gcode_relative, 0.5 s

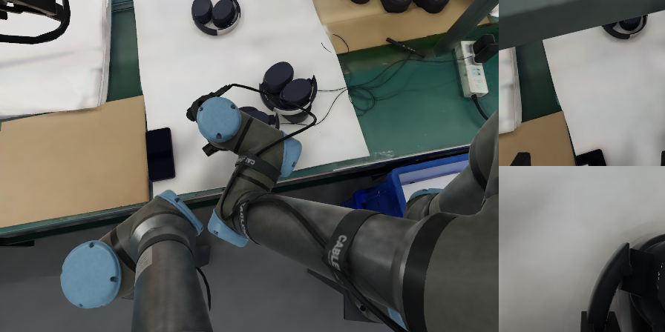R 351 108 81, 26 10 -96, 65 -76 10, 10. L 381 353 483, 49 -2 -87, -1 -100 2, 88. Camera 78 -5 799, 27 6 -96, 8 -100 -4

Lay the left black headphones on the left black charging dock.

T1 G91 G1 X0.1 Y-0.4 Z0.5 A0.4 B0.5 C0.0 S31.4
